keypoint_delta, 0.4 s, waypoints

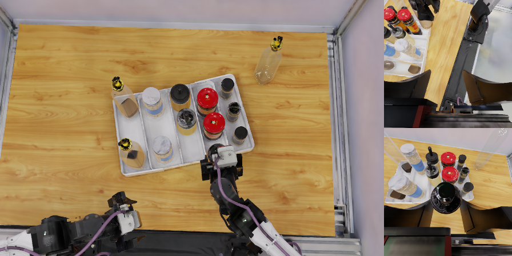R 73 1290 249, -15 36 92, 99 -1 17, 64. L -149 1241 63, 82 51 25, 29 0 -96, 90. Camera 1465, 0 97 25, 100 0 0

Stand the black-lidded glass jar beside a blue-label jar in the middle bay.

R433521554496498494470499501 L500500500501500496499500504
